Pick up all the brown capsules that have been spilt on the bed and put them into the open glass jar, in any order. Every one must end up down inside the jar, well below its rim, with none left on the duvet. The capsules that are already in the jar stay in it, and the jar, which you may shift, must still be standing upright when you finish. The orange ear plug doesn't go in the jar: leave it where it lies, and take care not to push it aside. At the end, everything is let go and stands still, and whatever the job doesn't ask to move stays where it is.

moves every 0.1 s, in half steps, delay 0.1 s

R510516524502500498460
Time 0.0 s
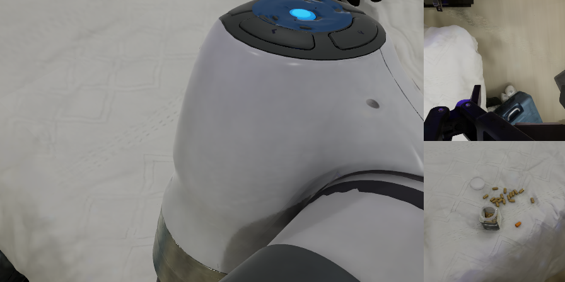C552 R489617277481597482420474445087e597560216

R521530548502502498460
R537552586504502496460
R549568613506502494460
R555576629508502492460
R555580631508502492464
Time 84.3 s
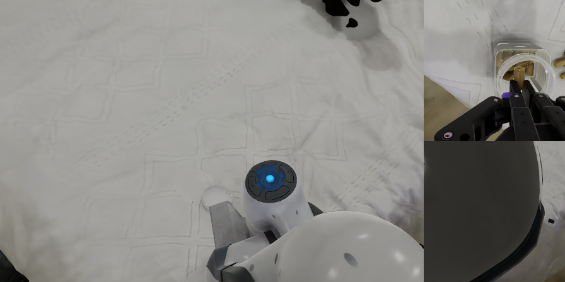C552 R528725354514598513486489598009e537581265

R492526514
R492522514
R490520514
R492516512
R496512510
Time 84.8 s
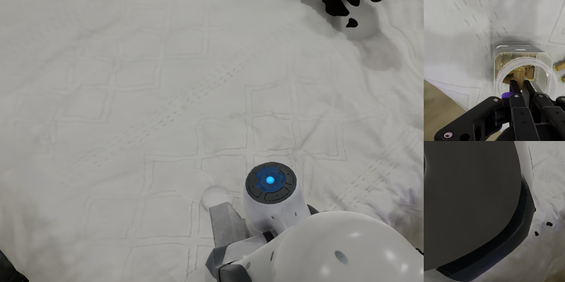C552 R528728355513598513485489598009e536583266

R498506504
hold
hold
R500496498
R500496496
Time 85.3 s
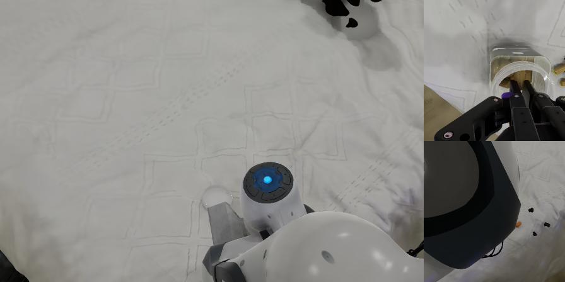C552 R527729356514598513484489598009e535585267

R500496496
R500496496
R500496496
R500496496
R500496496
R500496496
R500496496
R500498496
R502498496
R502500496
R502500496
R502500496
R502500496
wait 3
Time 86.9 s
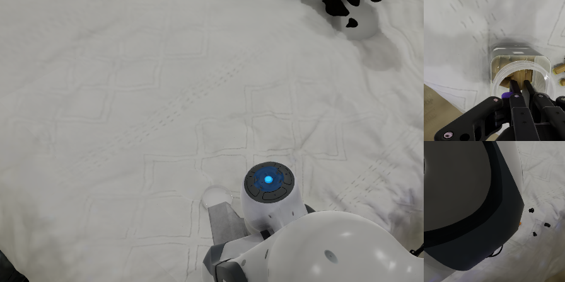C552 R528729356513598513485489598009e535585267

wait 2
R500500500500500500514
R500498500500500500507
R498482496500500500506
R498466492
R496440486
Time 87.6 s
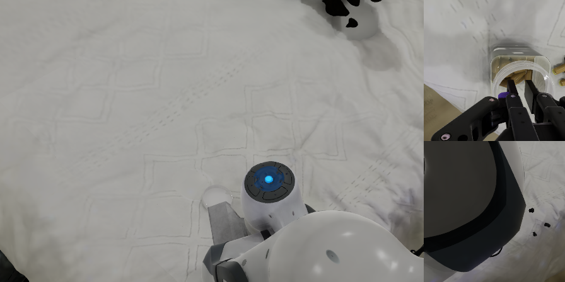C552 R527728356513598513485489598015e536584267

R496418482
R498418506498480498500
R500424528496462498500
R505448552492438496500
R509468570490424494500
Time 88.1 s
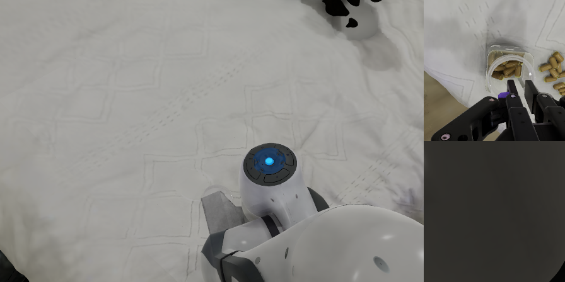C552 R525716356511599514473490596015e541578263

R509484580490414494500
R505496582490410494500
R503504580490408494500
R501510580490408494500
R501518580490406494500
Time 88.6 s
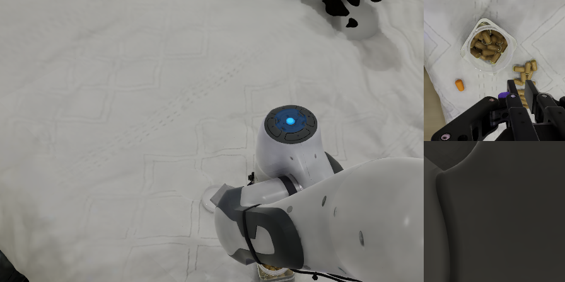C552 R526712368504599512428495569015e548577271

R503528582490406492500
R505536582490406492500
R505542582490406492500
R503550580490406492500
R503554578490406492500
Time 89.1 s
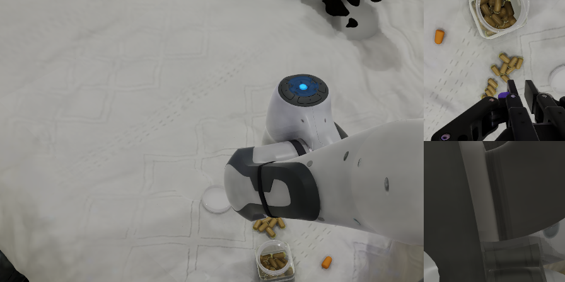C552 R527713380499600508401498517015e554581281

R501562576490408492500
R501568572490408492500
R501568564490418494500
R501568554492428494500
R503570546494452494500
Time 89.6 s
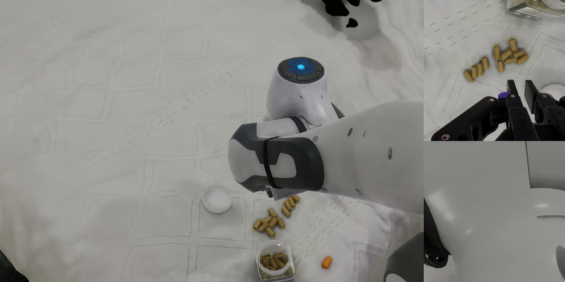C552 R527719389498600502408499462015e557590291

R500572538496472496500
R500564528498486496500
R500556522498492496500
R500544518498494496500
R502534518
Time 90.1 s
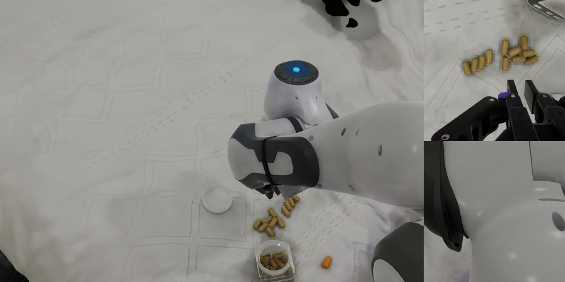C552 R527726393499600500415499448015e557597297

R502528516
R504526514
R504526512
R504526510
R504524508
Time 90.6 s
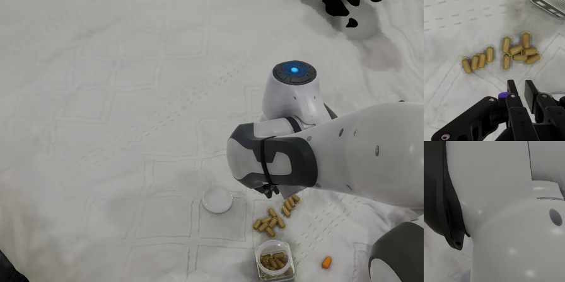C552 R527727394499600500415499447015e557598297

R502518508
R500510504
hold
R498496500
R500494498
